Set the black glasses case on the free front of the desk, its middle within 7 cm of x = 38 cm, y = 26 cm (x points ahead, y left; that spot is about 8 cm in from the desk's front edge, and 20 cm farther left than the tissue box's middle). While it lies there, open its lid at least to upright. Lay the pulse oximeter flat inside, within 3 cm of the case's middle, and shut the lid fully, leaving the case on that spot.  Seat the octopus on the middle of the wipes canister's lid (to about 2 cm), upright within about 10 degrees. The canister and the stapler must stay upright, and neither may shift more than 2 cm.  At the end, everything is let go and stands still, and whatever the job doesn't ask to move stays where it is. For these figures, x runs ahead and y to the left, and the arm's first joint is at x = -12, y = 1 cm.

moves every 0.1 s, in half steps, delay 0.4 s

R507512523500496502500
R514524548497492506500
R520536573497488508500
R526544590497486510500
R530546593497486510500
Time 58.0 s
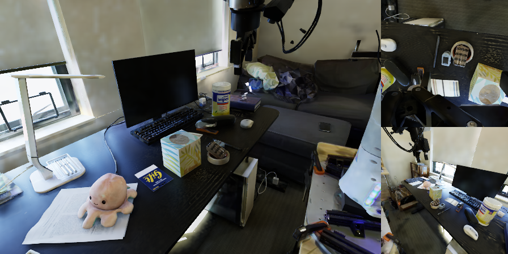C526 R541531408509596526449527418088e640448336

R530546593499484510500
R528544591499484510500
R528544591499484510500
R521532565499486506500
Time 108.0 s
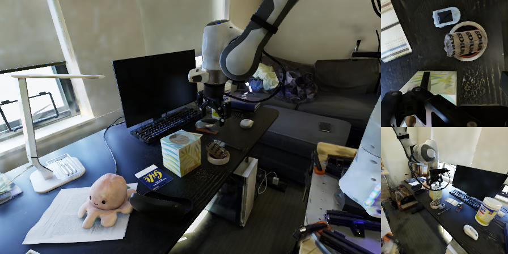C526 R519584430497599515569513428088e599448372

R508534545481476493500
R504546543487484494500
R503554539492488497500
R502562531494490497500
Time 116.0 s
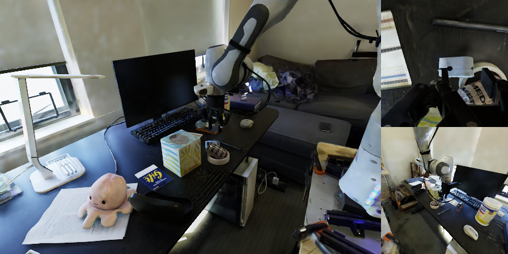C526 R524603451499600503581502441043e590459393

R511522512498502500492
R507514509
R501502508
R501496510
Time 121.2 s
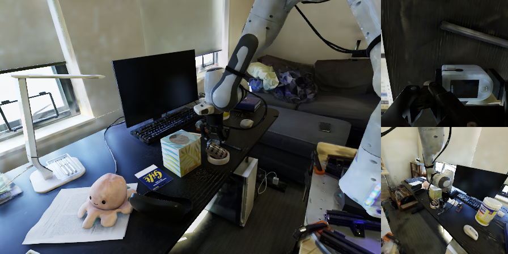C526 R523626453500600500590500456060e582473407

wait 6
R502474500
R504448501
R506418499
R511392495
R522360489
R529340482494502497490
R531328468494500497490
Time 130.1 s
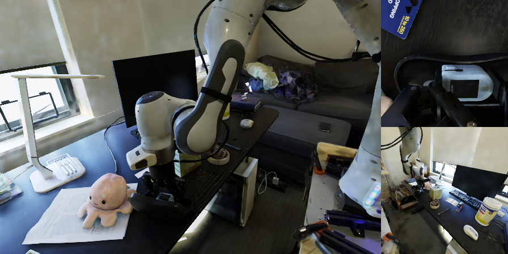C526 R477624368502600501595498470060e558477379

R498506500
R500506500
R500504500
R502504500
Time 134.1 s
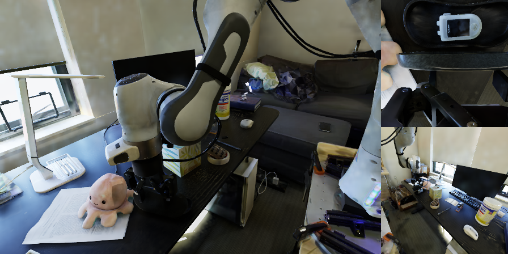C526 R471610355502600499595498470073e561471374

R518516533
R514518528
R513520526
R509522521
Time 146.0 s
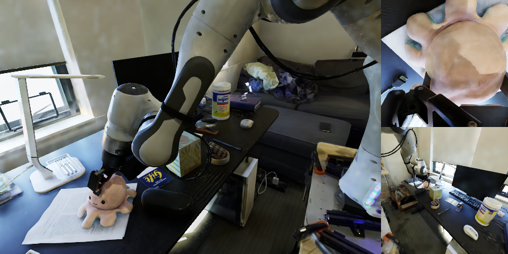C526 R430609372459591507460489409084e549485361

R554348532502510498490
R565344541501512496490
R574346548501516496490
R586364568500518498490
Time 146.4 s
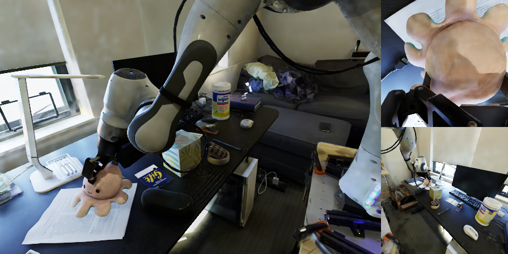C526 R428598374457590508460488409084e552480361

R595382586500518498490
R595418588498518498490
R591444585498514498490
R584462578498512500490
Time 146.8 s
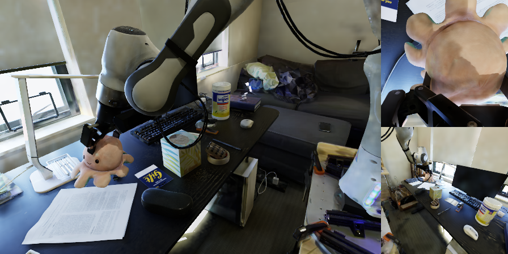C526 R432576381458590511455489411083e562467362

R565478553500506500490
R563482553500504500490
R563484557500504500490
R565482569502506500490
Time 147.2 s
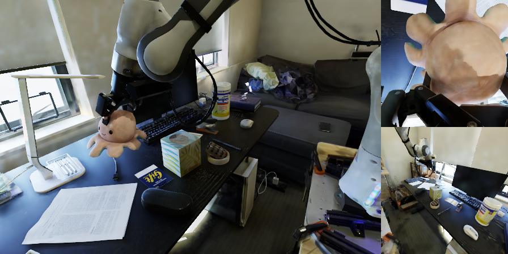C526 R442562394460590514446489416083e573459364

R557482558
R558482560502504502490
R558480560502504502490
R563480569502504502490
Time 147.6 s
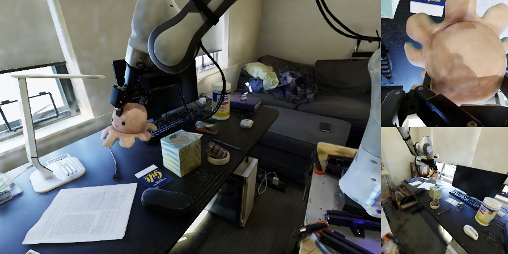C526 R449561404461591516442489419083e577456366

R553482556
R555480558502504502490
R556480562502504502490
R563480571502504502490
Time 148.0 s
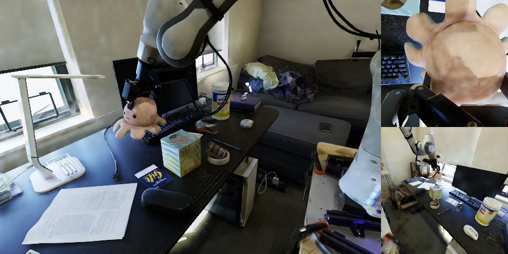C526 R456559414462591517439490422083e581454367

R555482558
R557482558502504502490
R556480560502504502490
R561480569502506502490
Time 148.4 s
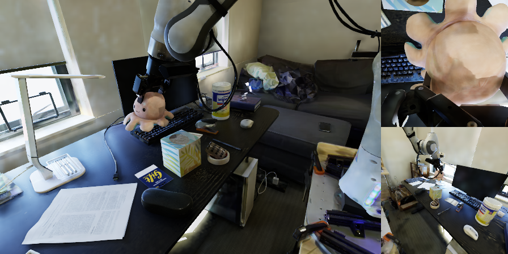C526 R462558424463591519436490424083e584453369

R553480556
R555480558502504502490
R557480558500504502490
R562480567500504500490
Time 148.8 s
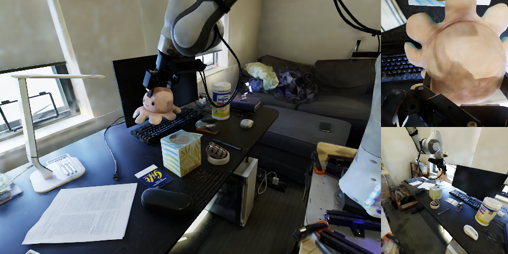C526 R469557434463591520433489426083e587452370

R553482556
R555482558502504500490
R552480562502504502490
R557480570502506502490
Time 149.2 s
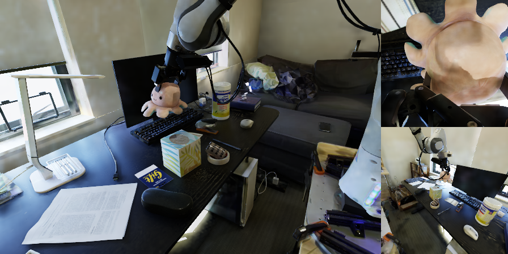C526 R475555444464591521431489429083e589451372

R549482557
R550480561502504500490
R550478563500504500490
R553476574500506500490
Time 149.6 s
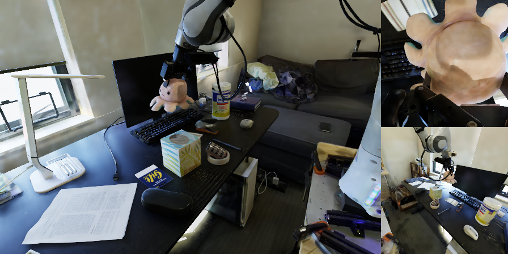C526 R482554453465591523428489432083e591451374

R542478560
R544478564502504500490
R543480568502504500490
R548480579502506500490
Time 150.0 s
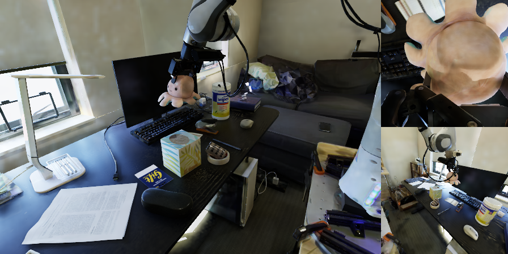C526 R489553463466591524425489435083e592450375

R540484566
R539488570502504500490
R540490574502504500490
R545492585502506500490
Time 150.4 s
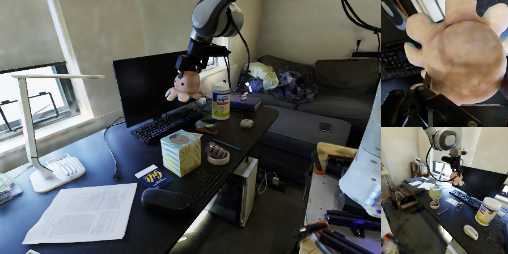C526 R496550472467591525423489438083e594450377

R536494574
R538494576502504500490
R540494578502504500490
R545494587502506500490
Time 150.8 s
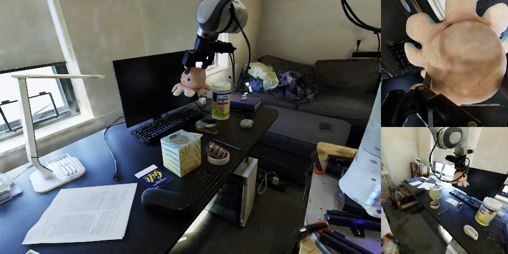C526 R503548481468591526420488441083e595451379

R538494574
R540496576504504501490
R542496578504504501490
R549498585502506498490
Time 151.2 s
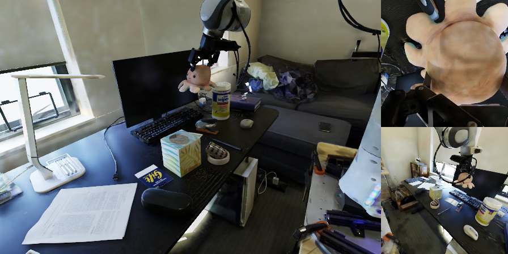C526 R510548491468591527418488444083e594452382

R537498570
R538498574502504498490
R538498578504504501490
R542496580504504501490
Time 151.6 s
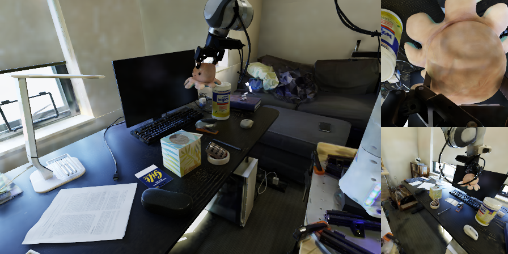C526 R517547501469591528416488447083e594453386

R549498587502506500490
R552496592502506498490
R544498581
R543498583504504499490
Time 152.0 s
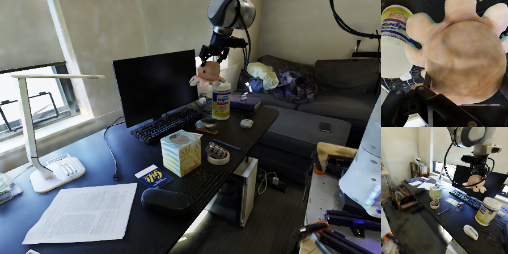C526 R523547510470591529414488450083e594455390

R545498585504506499490
R535498569
R537498572502504498490
R538498574502504500490
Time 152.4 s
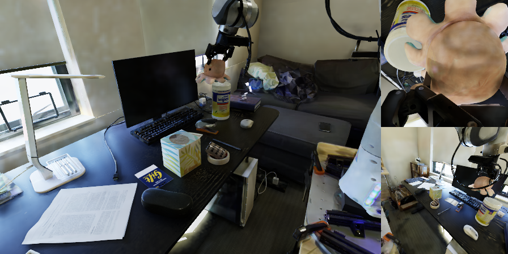C526 R531547520472591530412488454083e594458395

R540500578502504500490
R542506578504504499490
R530506563
R521516551
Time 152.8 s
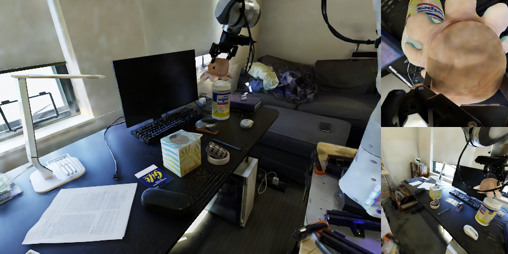C526 R537547529473591531411488457083e594461400

R514522542504500499490
R512522534
R510522530
R507520525
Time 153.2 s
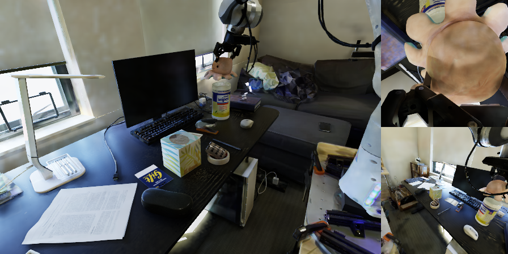C526 R543547537474591532409488460083e594465404

R505518523
R503516521
R503516521506498499490
R503516521506498499490
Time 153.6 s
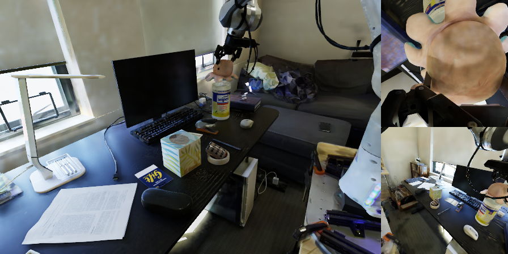C526 R544551540474591531409488461083e593467407

R501514520508498501490
R501508522508498501490
R501504522508500501490
R501500522508500499490
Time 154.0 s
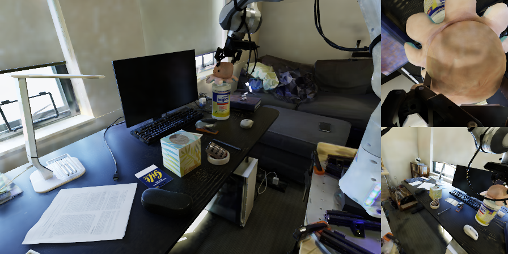C526 R545554540475592530409488461083e593468408

R501498522508500499490
R501496520508500499490
R501498520508500499490
R502498518508500499490
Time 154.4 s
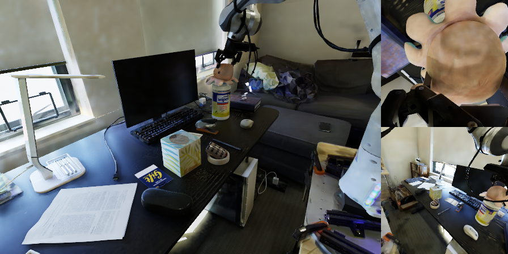C526 R545556540475592529409487461083e593469409

R502500512
R501500506
R502500502
hold
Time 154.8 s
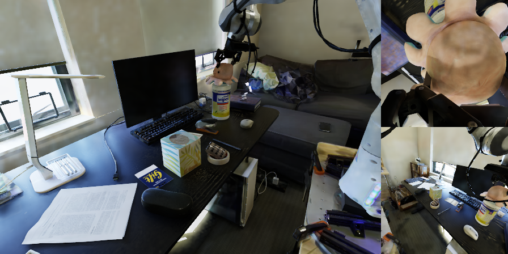C526 R545555541474592531409488461082e593469409

hold
hold
R501504494
R500510488
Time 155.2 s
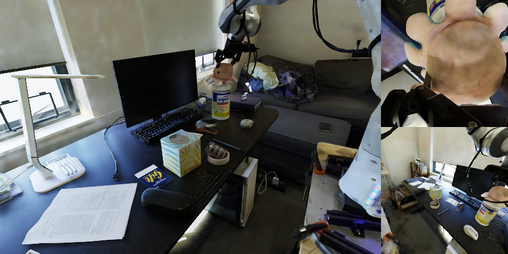C526 R545555543475591533409489460082e592470409

R500516488
R500524488
R500522488
R498516488
R498508488500500502514
R496504487500500502505
R498504488498498502505
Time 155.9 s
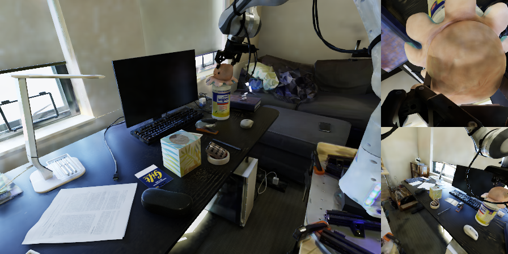C526 R545557543475591533409490460082e592470410

R498504486
R500502488
R499500490
R501498490
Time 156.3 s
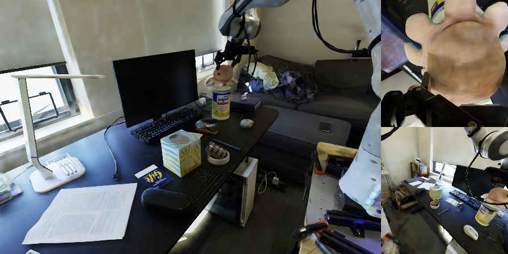C526 R545558543475591534409490460087e592470410

R501498494
R501498496
hold
R505480497
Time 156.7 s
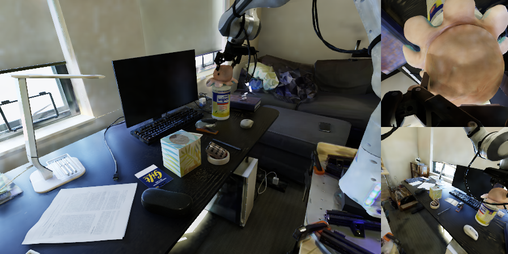C526 R545559542475591533409489460088e592470410

R507464495
R509448491
R514440488
R519436482
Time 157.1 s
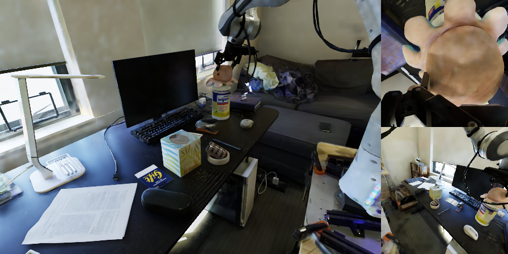C526 R545559541474591533409489459088e592469409

R525434479
R532436476497502495500
R534436472497502494500
R534440472497504494500
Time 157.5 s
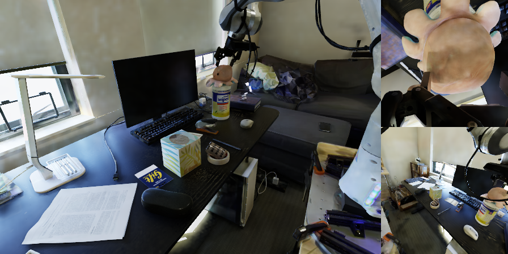C526 R544552540473590534410488459088e593467407

R532444474497504494500
R530450476497504495500
R529456478497506495500
R527464481497506494500
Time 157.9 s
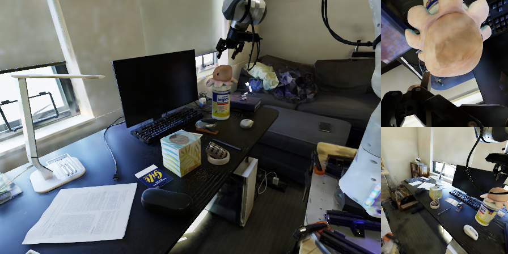C526 R546541538472590534410487458088e596462403

R526468483497506494500
R522474487497506494500
R520478489497508494500
R517486492497508494500
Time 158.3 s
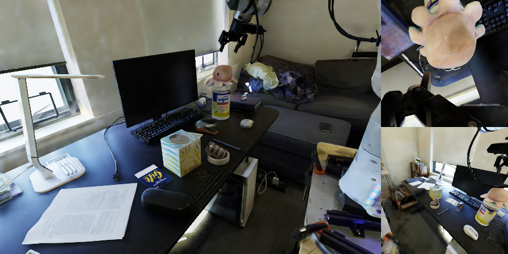C526 R549533534471590534411487457088e599458398

R517494496497508495500
R514498500497508495500
R512500502497508495500
R512500502497506495500
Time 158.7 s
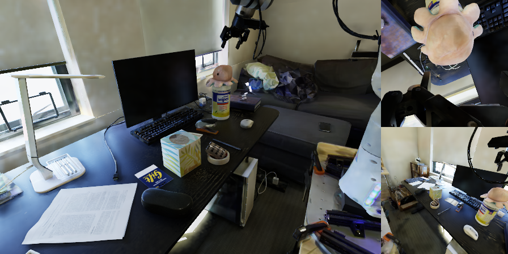C526 R550529532471590534411488457088e600456396

R512500502497506495500
R510498503497506495500
R503496505499504496500
R499496504
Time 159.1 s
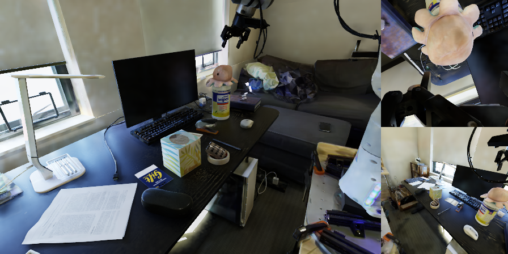C526 R551528532471590534410488457088e601456395

R497496506
R497498506
R499500506
R499502506
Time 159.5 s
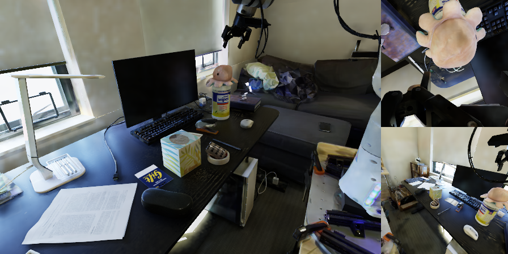C526 R552529531474591533409489460088e601456395

R499504506
R499504506
R499504506
R499504504
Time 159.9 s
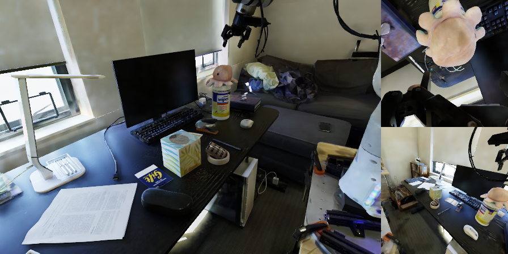C526 R552528531474591533409489460088e600456395

R499504504
hold
hold
hold
hold
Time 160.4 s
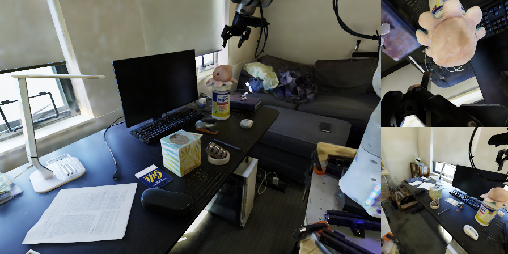C526 R552528532475591533409489460088e600456395

hold
hold
hold
hold
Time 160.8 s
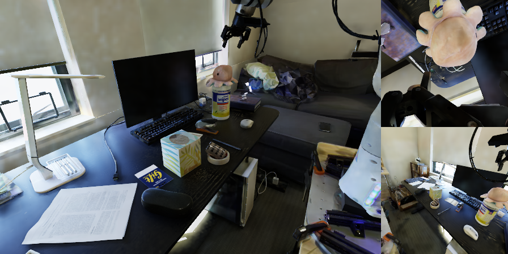C526 R552528532475591533409489460088e600456396

hold
hold
hold
hold
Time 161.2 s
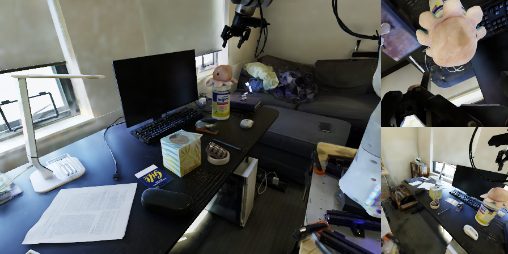C526 R552528532475591533409489460088e600456396

hold
hold
hold
